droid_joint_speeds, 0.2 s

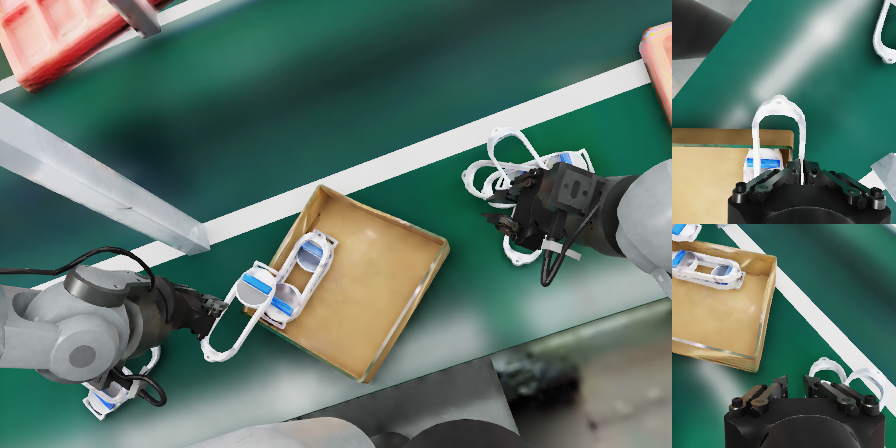R joints 50 -39 -104 127 18 -23 -46, 288 -330 104, 43 38 -82, 79 -59 14, 19. L joints 126 74 -62 -130 46 -7 34, 286 57 93, 15 -14 -98, 73 69 2, 5. Camera 70 -241 865, 33 14 -93, -28 -93 -23

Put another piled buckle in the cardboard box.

[-0.12, -0.43, 0.04, 0.09, 0.17, -0.09, 0.41, 0.78, 0.24, 0.25, -0.31, -0.01, -0.14, 0.25, 0.32, 1.00]
